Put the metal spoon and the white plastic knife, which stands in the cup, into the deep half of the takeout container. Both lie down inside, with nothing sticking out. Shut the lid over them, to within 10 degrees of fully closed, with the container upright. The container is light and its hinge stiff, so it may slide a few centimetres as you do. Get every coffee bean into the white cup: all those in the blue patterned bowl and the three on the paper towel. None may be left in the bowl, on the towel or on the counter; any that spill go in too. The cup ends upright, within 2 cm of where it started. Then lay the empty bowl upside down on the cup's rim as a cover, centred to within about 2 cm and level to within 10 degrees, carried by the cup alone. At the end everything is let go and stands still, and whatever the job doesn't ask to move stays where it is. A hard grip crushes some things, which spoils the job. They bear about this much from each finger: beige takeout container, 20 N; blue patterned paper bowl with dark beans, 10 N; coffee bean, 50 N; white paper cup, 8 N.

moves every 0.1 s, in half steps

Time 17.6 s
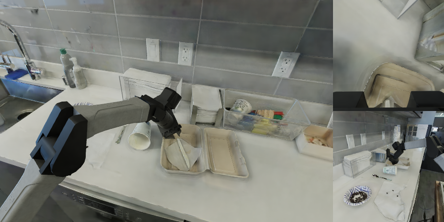C538 R511633379530580552588456518020

R497362477514502498500
R488370472519510507500
R477400475530520516506
R466436481538528529506
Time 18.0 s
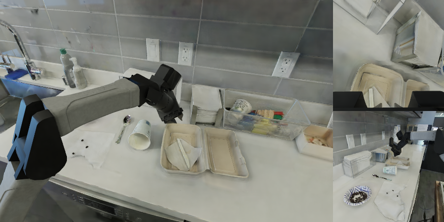C538 R511608376535573559586451510021

R454468480549534541500
R452478479556540548500
R452474479562544551500
R458456484566546547500
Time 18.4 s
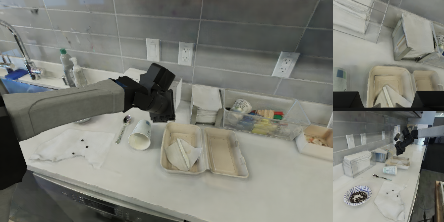C538 R502601369534564569594473479026

R459446490571546544500
R459444492571546544500
R454456500571546544500
R451468505571546544500
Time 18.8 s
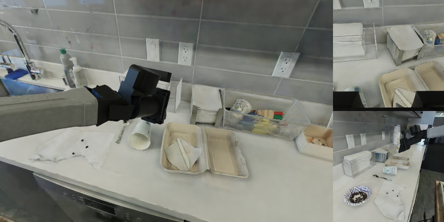C538 R494592365541548577588502452026

R449484507570546546500
R451494505570548546500
R453498506570550546500
R449500507573548544500
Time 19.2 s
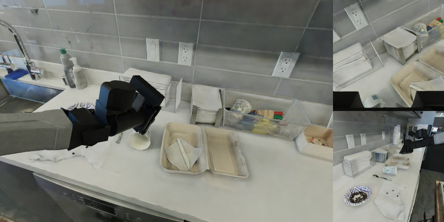C538 R485593363552535578569536438026

R449498507575550545500
R451498503575552545500
R456498500575552545500
R456498496575554545500
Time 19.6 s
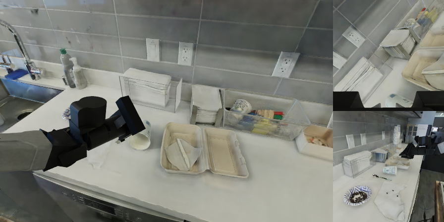C538 R476595363562525575547564440026

R459502492574554547500
R459506490572552546500
R469526492565550543500
R479548493555546542500
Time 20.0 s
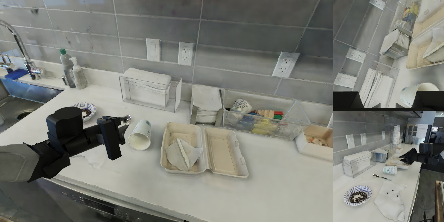C538 R466597363575517564515590459026

R494560497546540535500
R506574501538534531500
R512580502529528524500
R512576502524522519500
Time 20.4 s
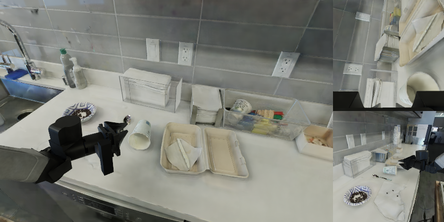C538 R466606364582518555497596473026

R508558501518516513500
R502546498513510510500
R499538494505506507500
R495542493499504508500
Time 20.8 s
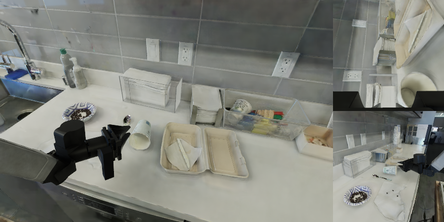C538 R467609365584517551492598480026

R493544493495502507500
R491546493493500507500
R491546493493500507500
R491546493491500507500
R491546493491500505500
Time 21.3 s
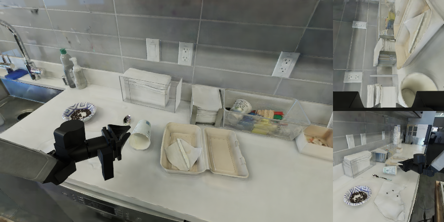C538 R467609365584517551492598480026

R491546493491498505500
R491542495493498505500
R494524497
hold
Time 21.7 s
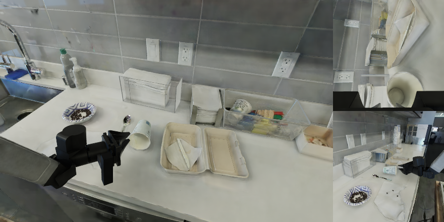C538 R466616363584522550489596476026

R499492504
R500492502
R500496502
hold
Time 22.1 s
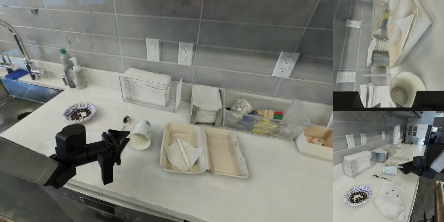C538 R466614364584521550489597477026

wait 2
R507494505500500498500
R515486510503500496500
R524490517
R531492524
R541494528
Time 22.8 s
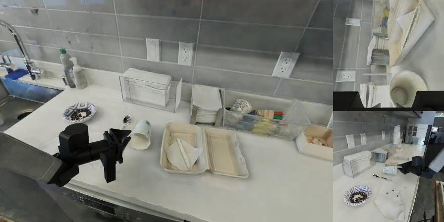C538 R468615366583521552489597478026

R543496526
R543496526
R543498526
R539498524
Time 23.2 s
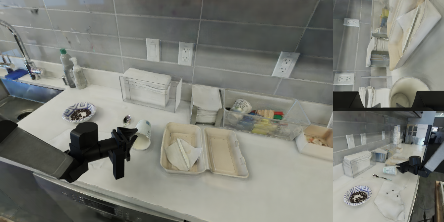C538 R473617370583521551489597479026

R537496521
R530496516
R524494513
R513500506496500497500
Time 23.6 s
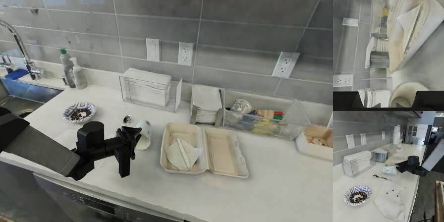C538 R476618372583521552489597479026

R508506501496500499500
R506506501
R506506501
R508506499
R508506499
R506506501
R506504501
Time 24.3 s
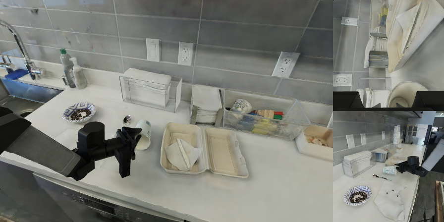C538 R476619372583521552489597478026

R508500499
R506496501
R506496501
hold
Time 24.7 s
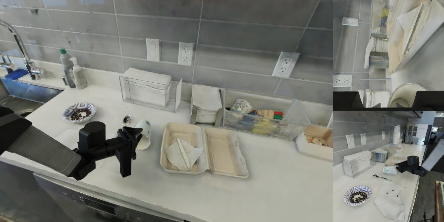C538 R477618372583521551490597478026

hold
hold
hold
hold
hold
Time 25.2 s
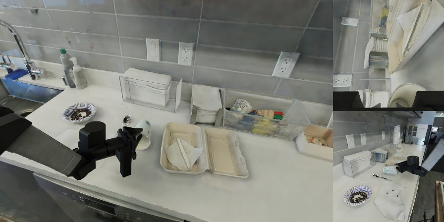C538 R477618372583521551489597477026

hold
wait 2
R500498500500500500495
R500498500500500500495
R500498500500502500495
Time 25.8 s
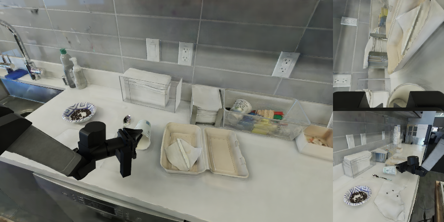C538 R477619372583522551489597477019

R500498500500500500495
R500496502500500500495
R498496502500500500495
R500496502
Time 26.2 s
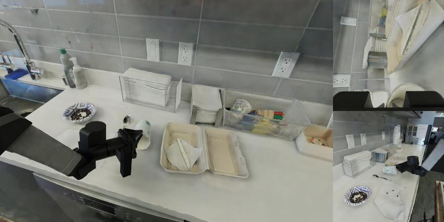C538 R477619372583522551489597477009

R498496500502500500495
hold
hold
hold
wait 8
